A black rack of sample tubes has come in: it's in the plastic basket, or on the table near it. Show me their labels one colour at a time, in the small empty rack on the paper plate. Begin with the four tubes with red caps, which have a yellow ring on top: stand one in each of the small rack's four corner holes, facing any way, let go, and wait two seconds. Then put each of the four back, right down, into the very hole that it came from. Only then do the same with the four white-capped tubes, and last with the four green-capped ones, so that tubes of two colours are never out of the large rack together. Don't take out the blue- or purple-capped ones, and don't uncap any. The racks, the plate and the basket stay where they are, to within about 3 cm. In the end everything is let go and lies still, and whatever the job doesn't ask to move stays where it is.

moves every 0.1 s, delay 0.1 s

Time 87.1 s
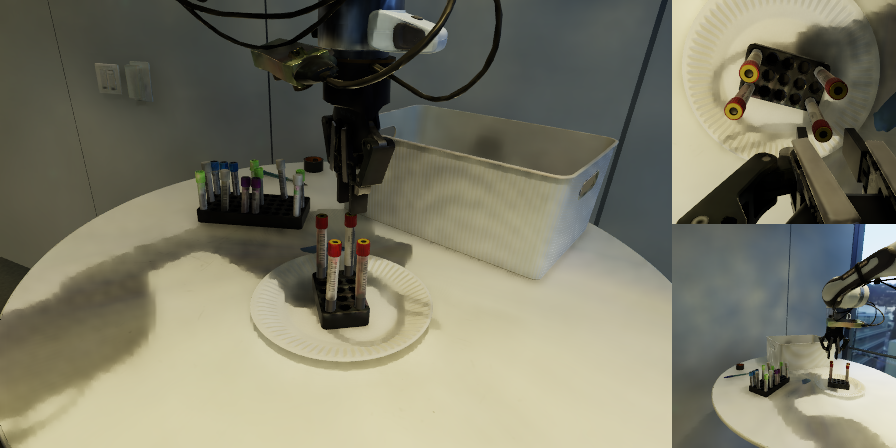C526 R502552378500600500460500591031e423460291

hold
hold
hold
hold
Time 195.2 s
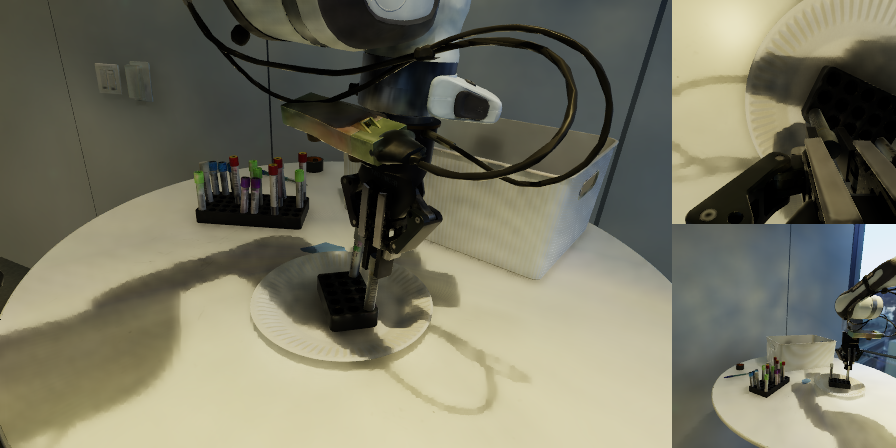C526 R509564360493600498441497581025e424460291

R500499500500500501506
R502498500
R502497500
R502497500
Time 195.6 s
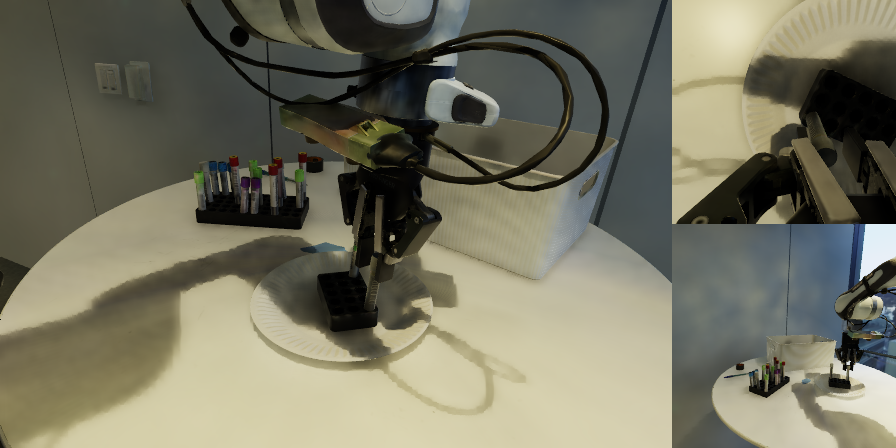C526 R508565360492600498441497581031e424460291

R502497500
R502497500
R502498500
hold
R500493499
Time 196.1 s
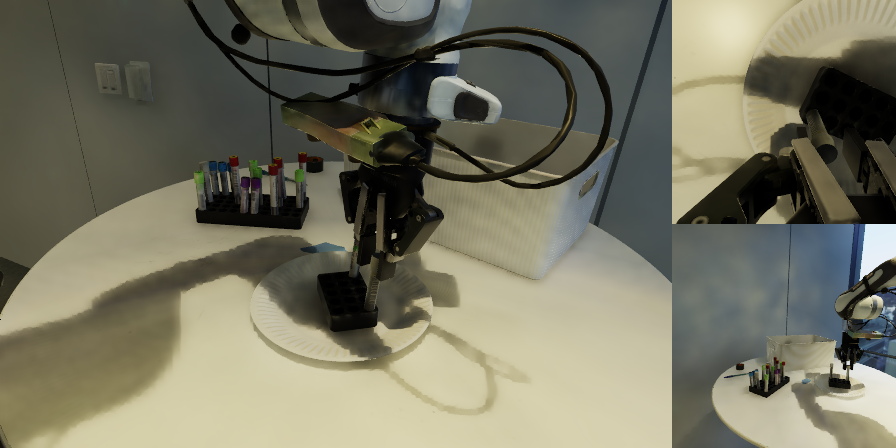C526 R509564360492600499441497581031e424460291

R498488498
R499481499
R498476499
R494474509
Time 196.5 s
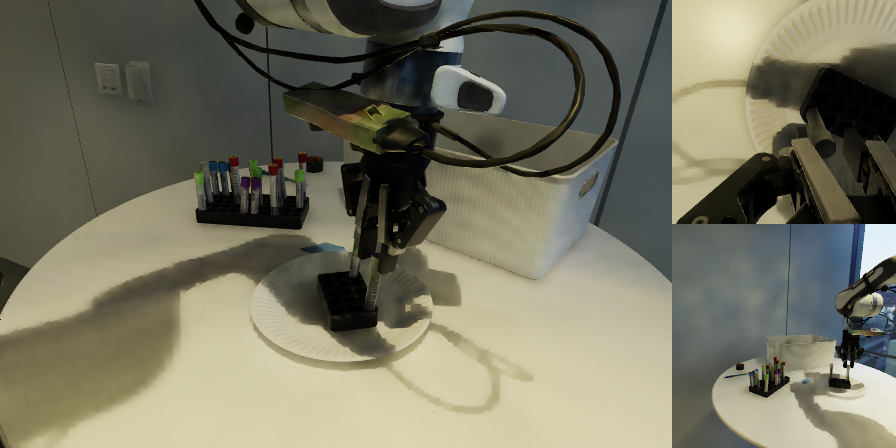C526 R509561360491600498442497581031e424460291

R489473519
R484479532
R480484540
R480489542
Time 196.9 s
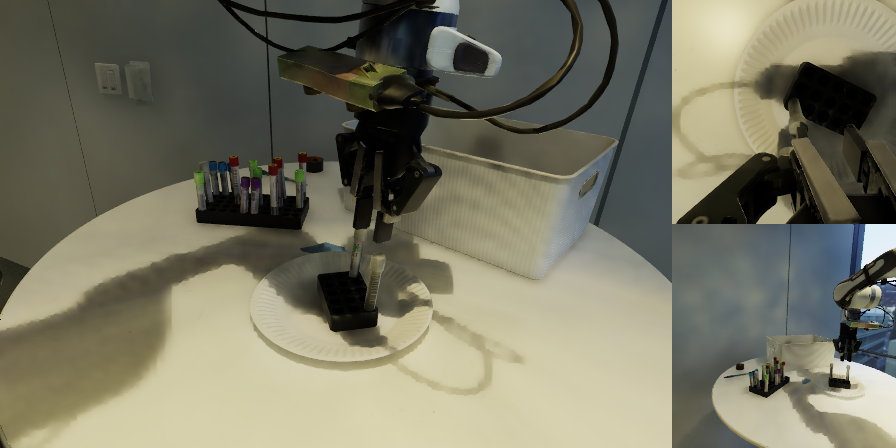C526 R506553367491600500440495580031e423460291

R481494544497502498500
R483497545497503497500
R483499547496503497500
R489501535497503498500
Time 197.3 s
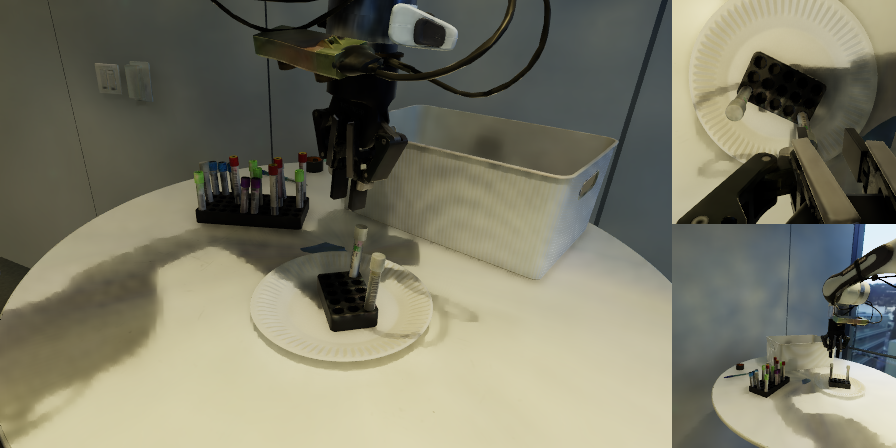C526 R500550378493600499439496579031e423460293

R489502536497503497500
R489502538496503496500
R486501543496503495500
R489502535496502496500
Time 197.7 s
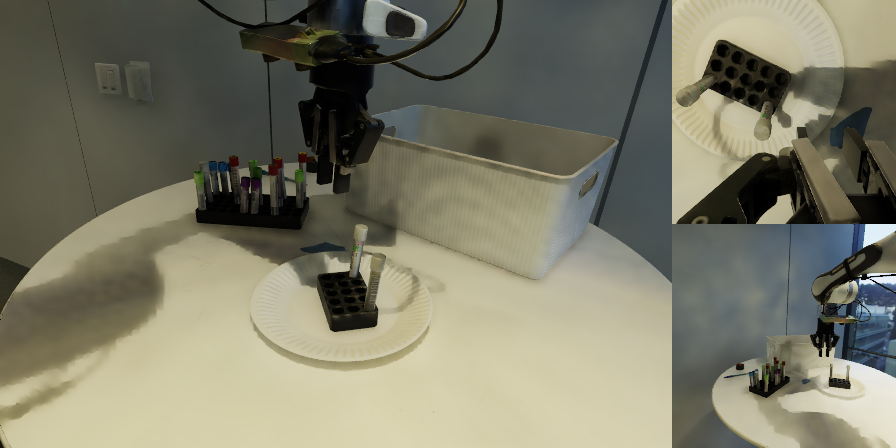C526 R495549390495600497439499579031e425460299

R490503536496502495500
R491503537495502495500
R489502542494502493500
R492503533495502494500
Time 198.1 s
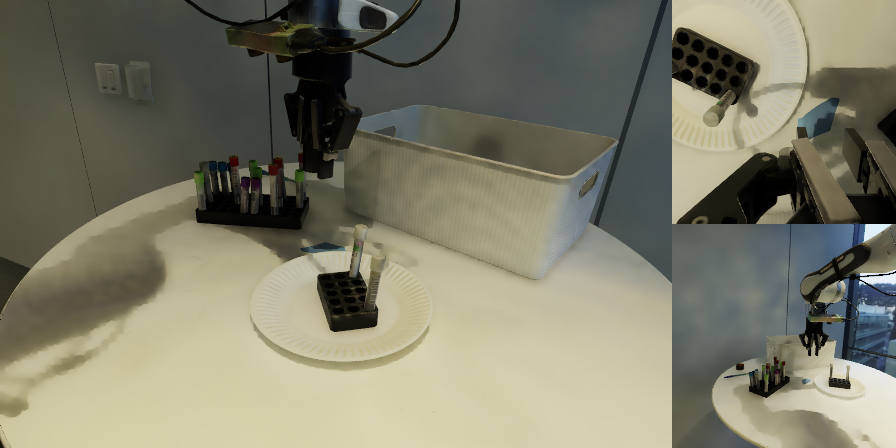C526 R490549401498600496439502579031e426460304

R492503535494502493500
R492504537494502493500
R490503542494502493500
R493503534495502494500
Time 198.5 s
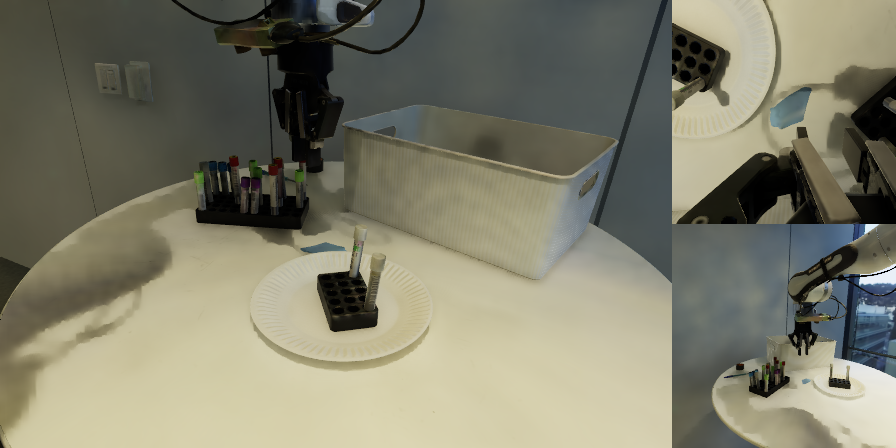C526 R485548411502600493439507579031e428461311

R492504536495502494500
R492505538495502494500
R490504543495502493500
R493505535496502494500
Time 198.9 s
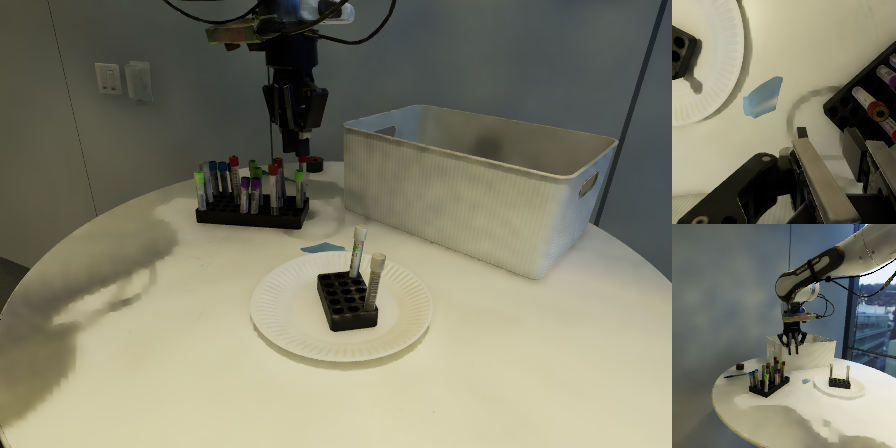C526 R482548420505599491439510578031e430463318

R492506537497502495500
R491507539497502495500
R490507543497502495500
R492506536497502496500
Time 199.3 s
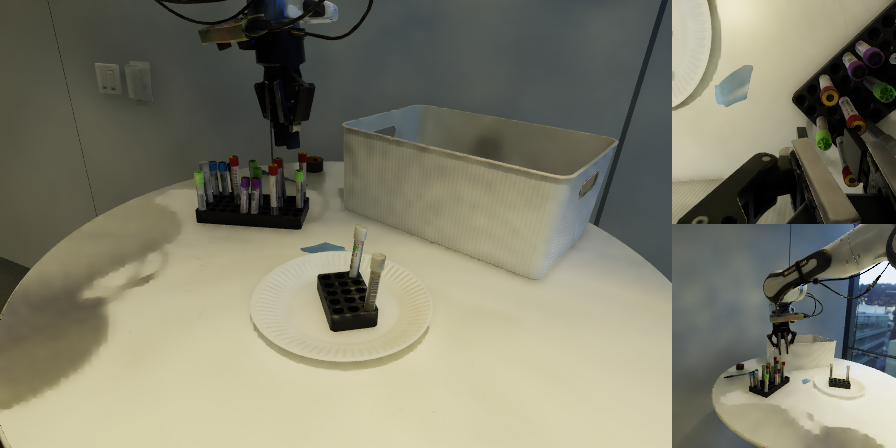C526 R477549432507599489438513578031e431466327

R493509534497502496500
R495511530498503497500
R496511528498503497500
R496511525498502497500
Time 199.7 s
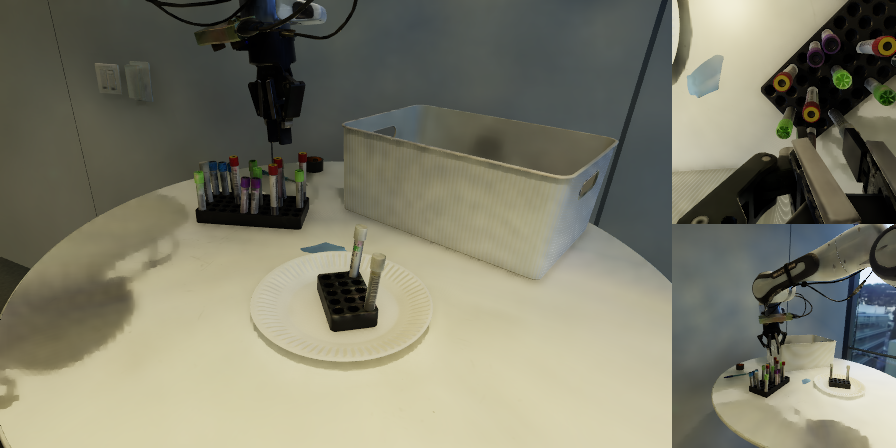C526 R474551440508599488438514578031e432469334

R497510521498502497500
R499511515499502497500
R501512510499503497500
R502513506499503497500
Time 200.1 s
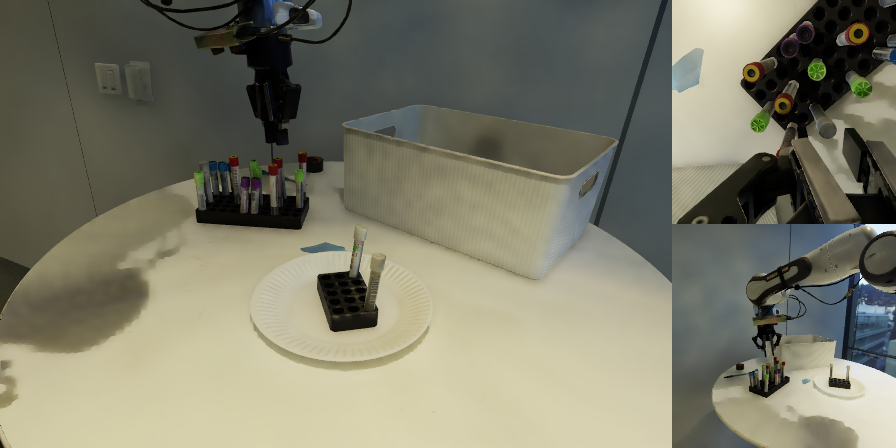C526 R472553445507599488438514577031e433472338

R502514505499502496500
R502515506499502496500
R502515506500502496500
R502512506500502497500
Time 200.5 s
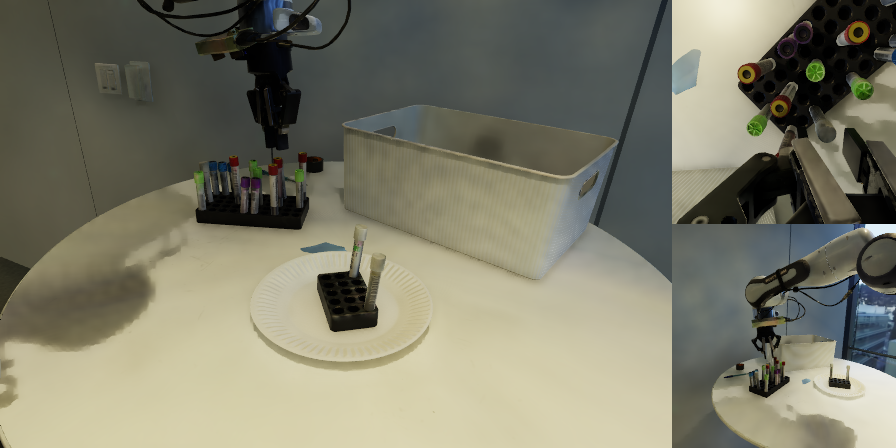C526 R472555445507599486438515577031e433472340

R503510506501502497500
R503507506501502496500
R503506506501502496500
R503506506501502496500
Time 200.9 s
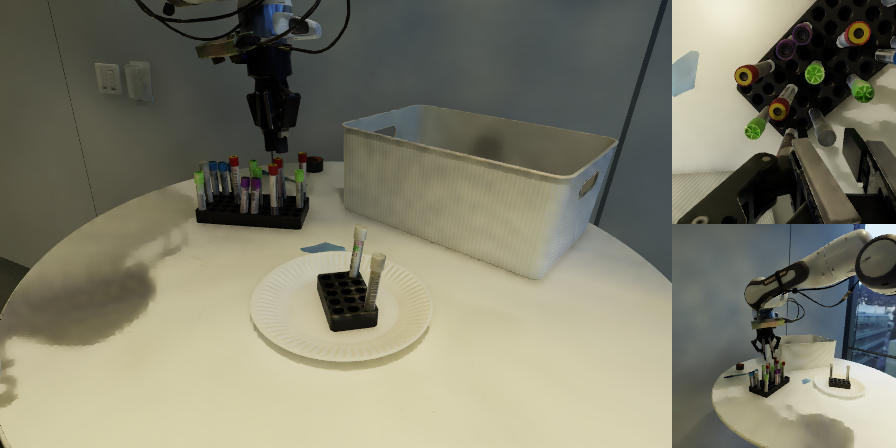C526 R472556444507599486439516577031e433473340

R503506506501502496500
R502506506501501497500
R501505504
R501504501
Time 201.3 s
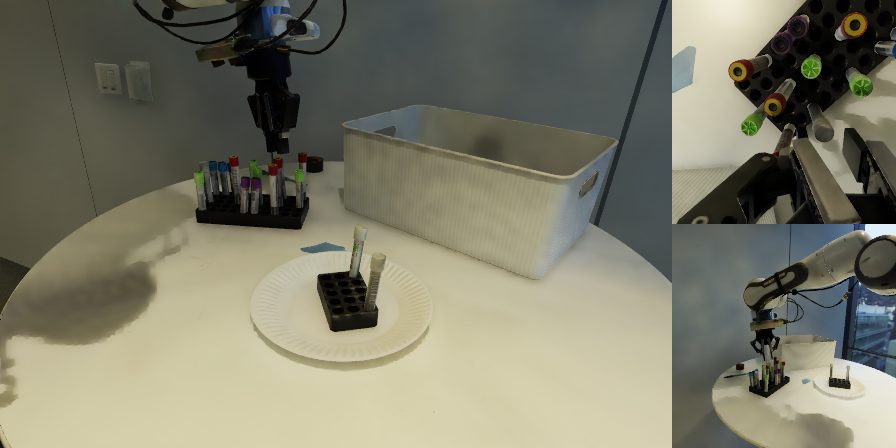C526 R472557446510599486440517578031e433473341

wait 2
R501499498
R501499498
R500499498
hold
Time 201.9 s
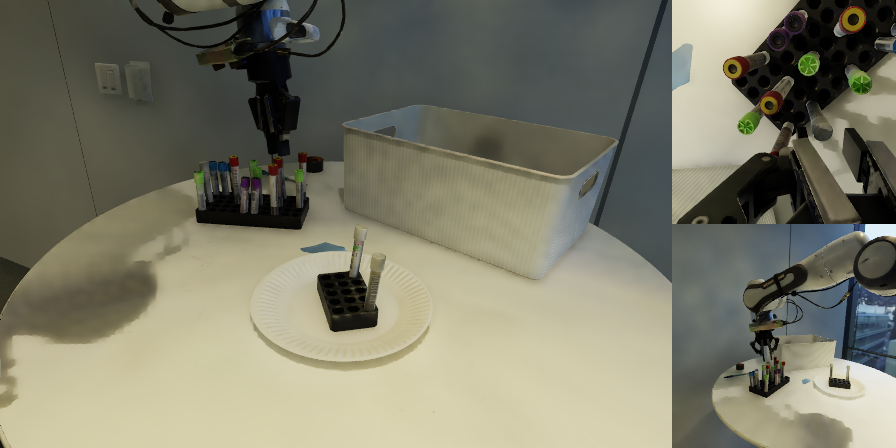C526 R473558446511598486440517578031e433473341

hold
hold
hold
hold
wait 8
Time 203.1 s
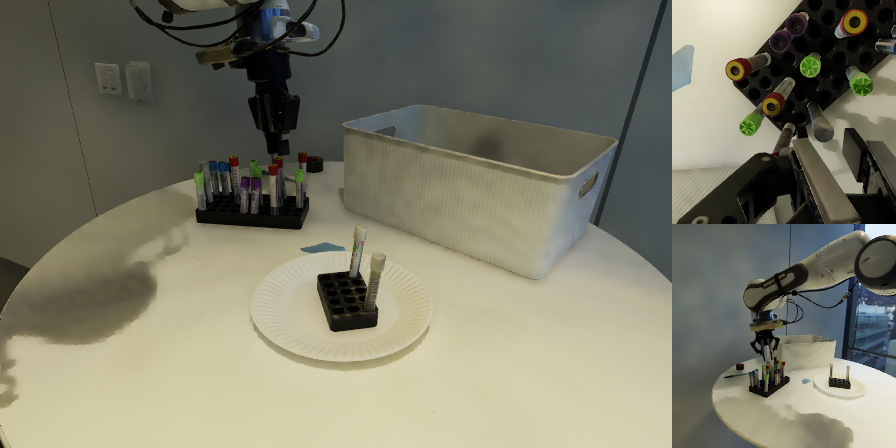C526 R473557446510599486440517578031e433473341

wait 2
R501504500
R501509500
R502515499
R502519498
R502519499
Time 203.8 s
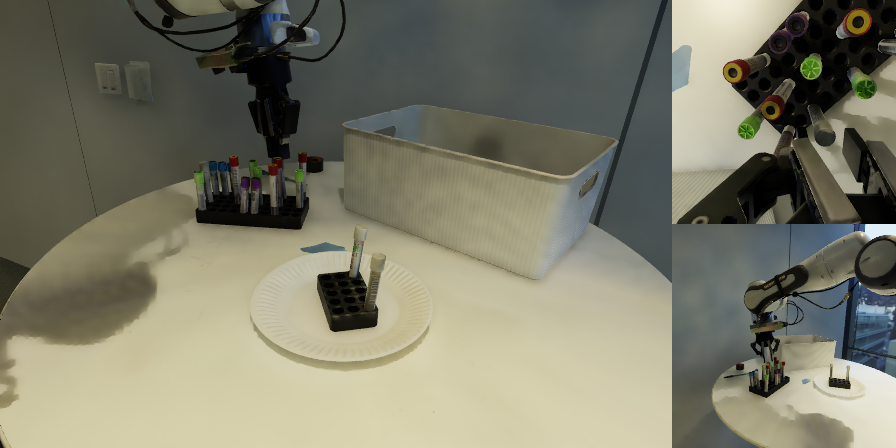C526 R473560446510599487440517578031e434473341

R502518499
R502512500
R501507501
R502504502
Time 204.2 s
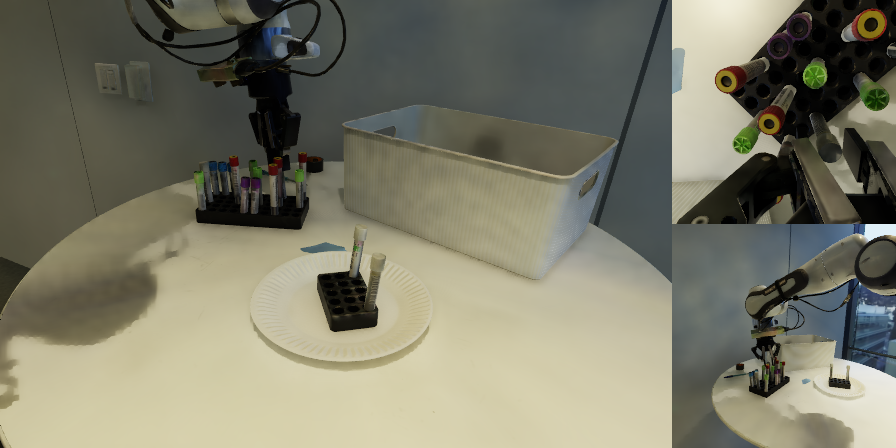C526 R473564445510599487440517578031e434473340

R502502503
R502501503
R502501503
R502501503500501500470
R502501503500501500470
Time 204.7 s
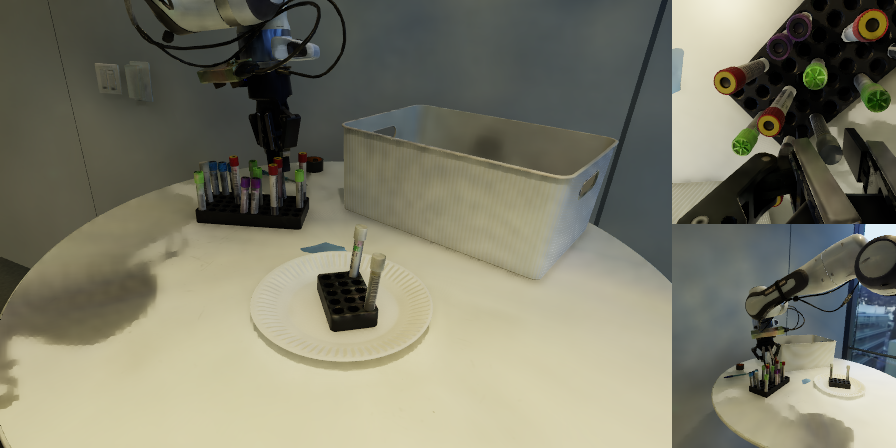C526 R473564445510599487440517578029e434473340

R502501503500501500473
R501501503500501500483
R501501503500500500484
R501501503500500500484
R501501502
R501501502
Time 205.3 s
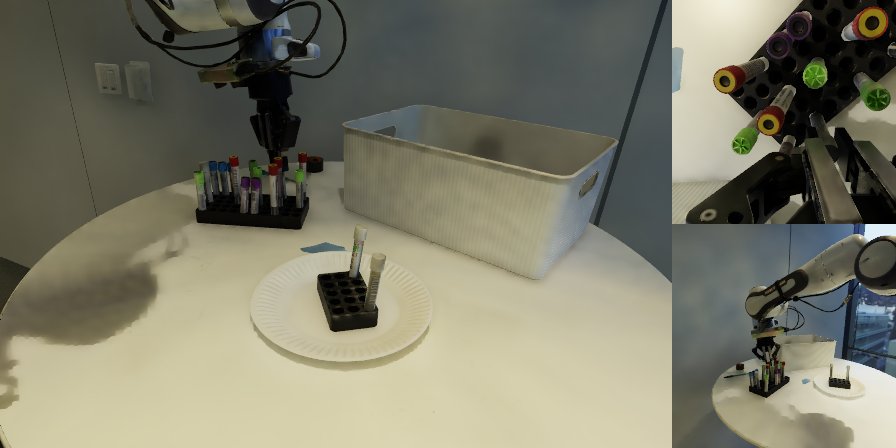C526 R473564445510599487440517578017e434473341

hold
hold
R499497501499501500490
R498494501497501501490
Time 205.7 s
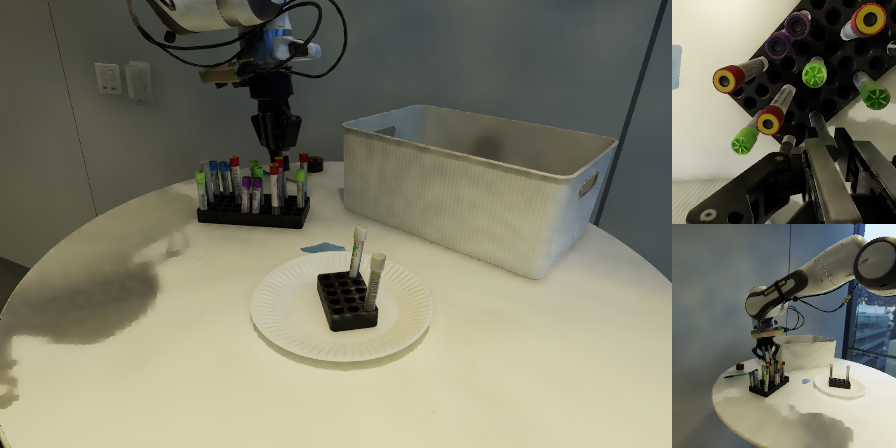C526 R473564445510599487440517578017e434473341

R498489500
R497485500
R495479500
R494475500
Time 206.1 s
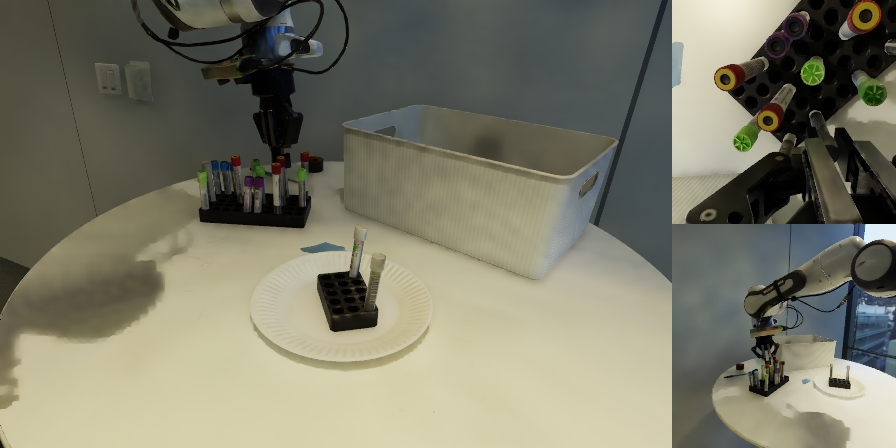C526 R474562447510598486441517579017e434474342

R493467499
R493461497
R494449494500500501490
R495438490
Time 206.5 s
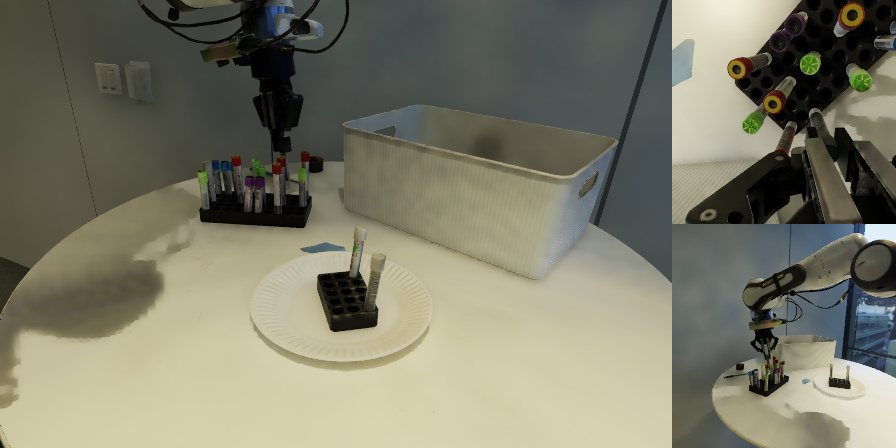C526 R474553448510598486441517579017e434474342

R499434475501499503490
R503434461501498505490
R506450450502498506490
R509467443502498507490
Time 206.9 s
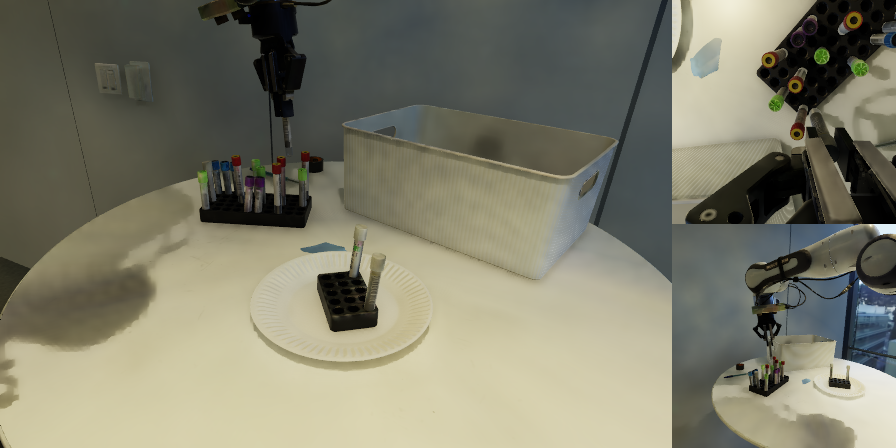C526 R477536443509599488441515580017e433471337

R508482439502498507490
R502493447501498506490
R500500448501498505490
R500504448502498505490
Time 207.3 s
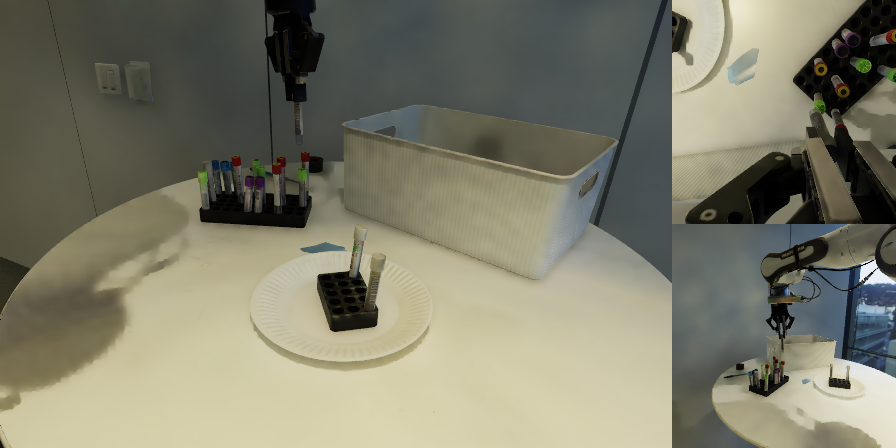C526 R482531430505599489441512580017e432466327

R502507445504498506490
R501506452504498505490
R501507450504498505490
R500509449505498505490
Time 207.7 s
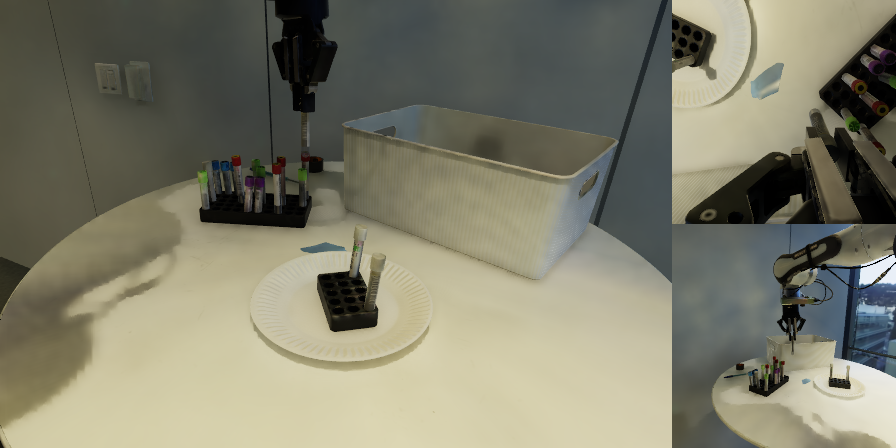C526 R486533420502600490441509580017e431463319

R501511447505498506490
R499509454505498505490
R500510453505498505490
R500512453505497504490
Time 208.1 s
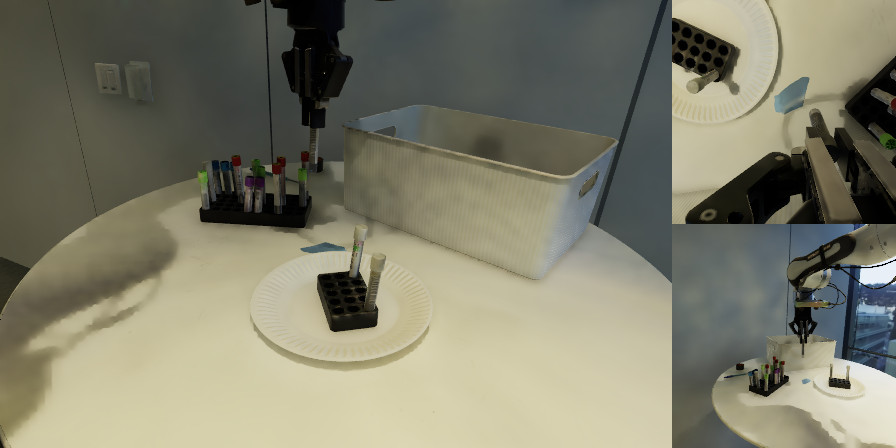C526 R490536407498600493440504580017e429461310

R501514450505497505490
R498512458504498504490
R498513457504498504490
R498515457505498503490
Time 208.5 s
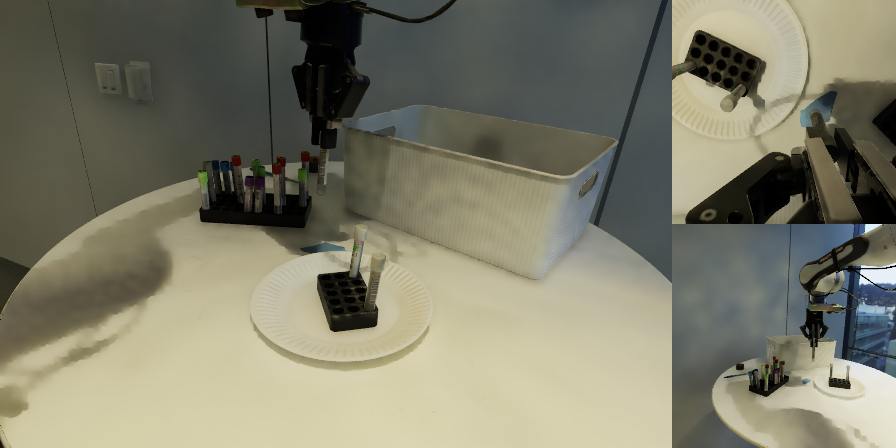C526 R493539397495600494440502580017e427460304

R500517454505498503490
R498514461505498502490
R496516465504498502490
R494517471504498501490
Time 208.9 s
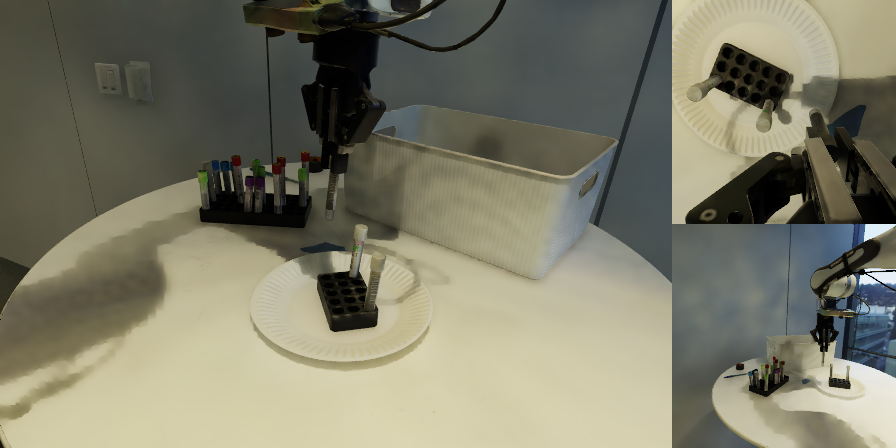C526 R497545385492600496440499580017e425460298

R494519474503498500490
R495518476503498500490
R495515478502498500490
R495509482502498500490
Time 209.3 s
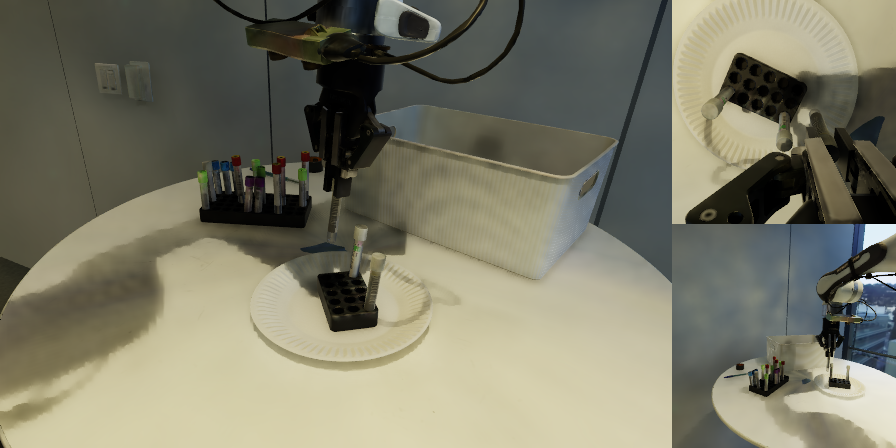C526 R498550380491600497440497580017e424460295

R494508486502498499490
R493507489502498499490
R493508491502498499490
R493509491502497499490
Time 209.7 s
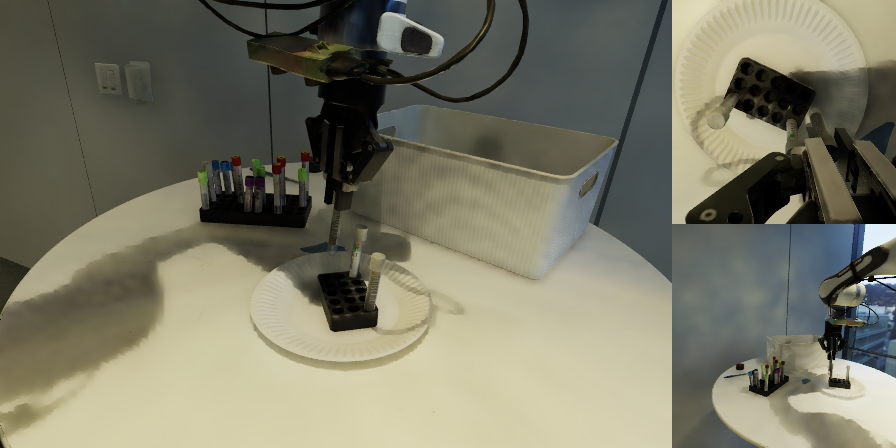C526 R498553378491600497440497580017e424460294

R494509491501497499490
R494509491
R495506491
R495504492
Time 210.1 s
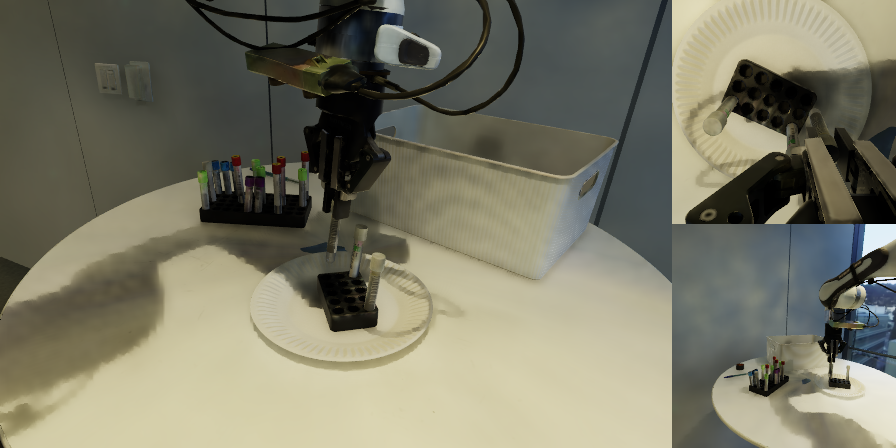C526 R497555378491600497440497580017e424460294

R496502492
R496501492
R496500492
R496500492
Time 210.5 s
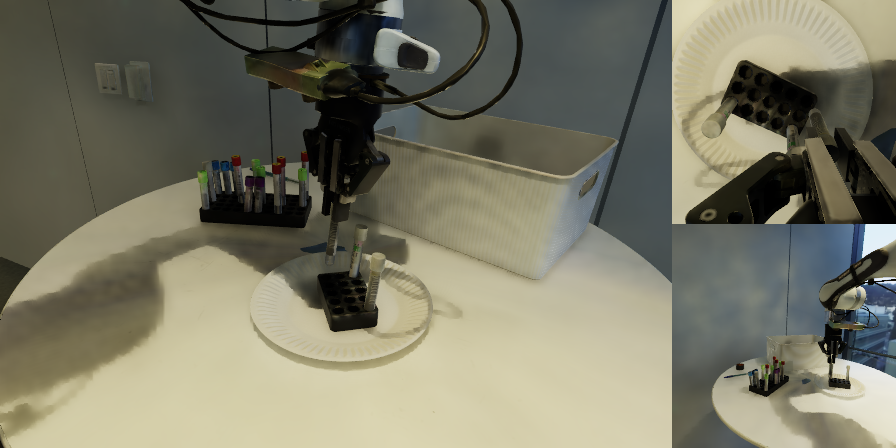C526 R497556378491600497439497579017e424460294

R496500493
R496499494
R497498497
R498498499
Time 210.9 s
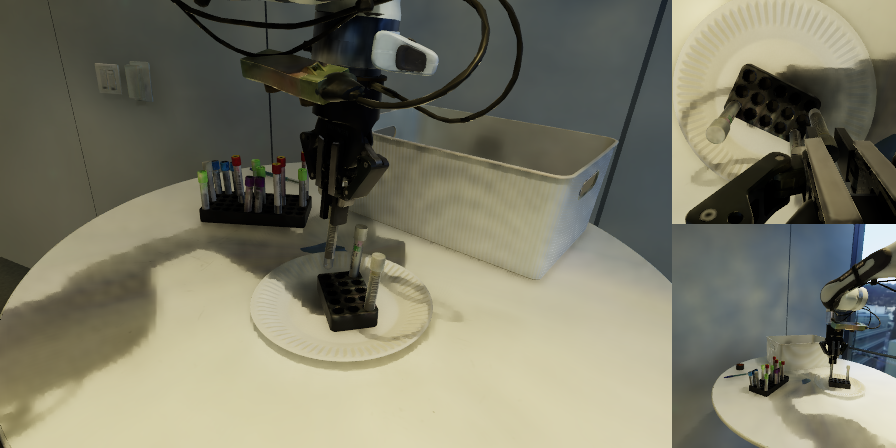C526 R496556376492600498438497578017e423460293

hold
hold
R501501502
R501501502
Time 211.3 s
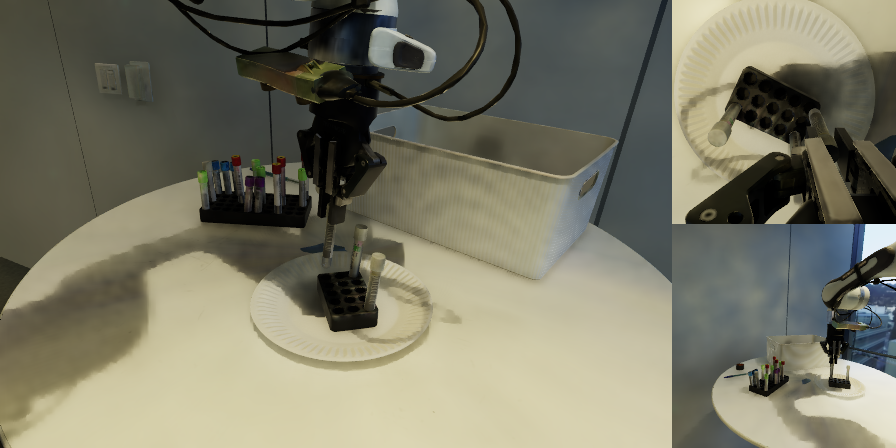C526 R496556376492600498438496578017e422460291

R501501502
R501501501
R501501501
R502501501
R502501501
R502501501
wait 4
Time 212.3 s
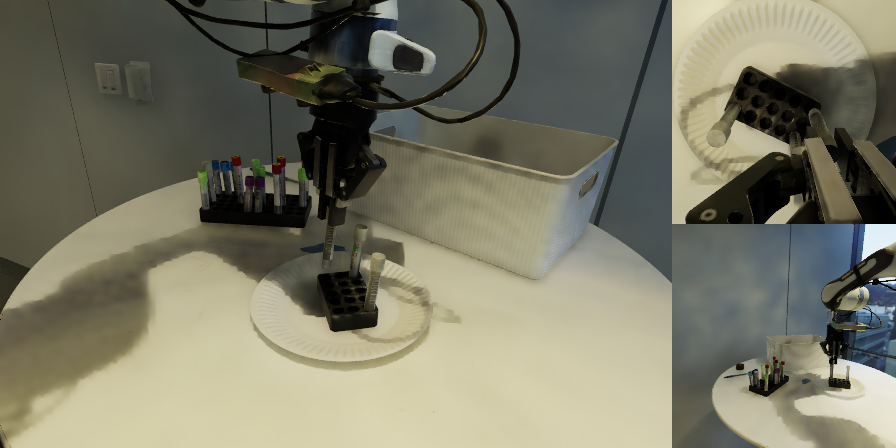C526 R496556376492600498438497578017e422460292

hold
hold
hold
hold
hold
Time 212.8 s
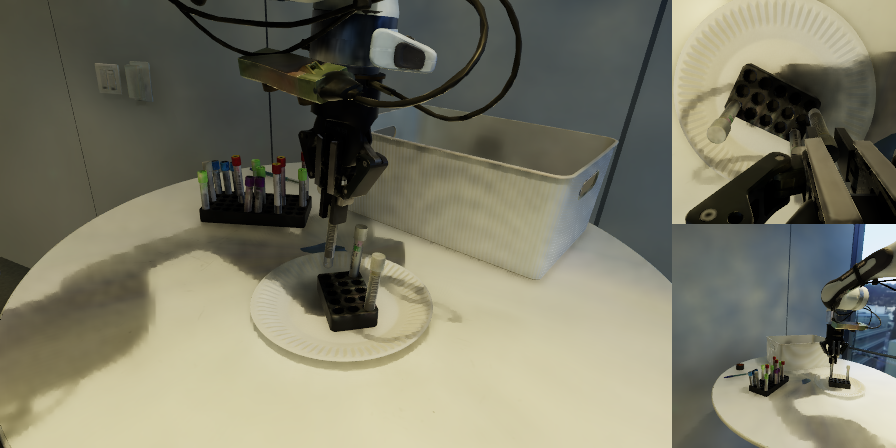C526 R497556376492600498438497578017e422460292

hold
R499503498
R499506497
R498507496
R498510496
R498511497
R498511497
R498509498
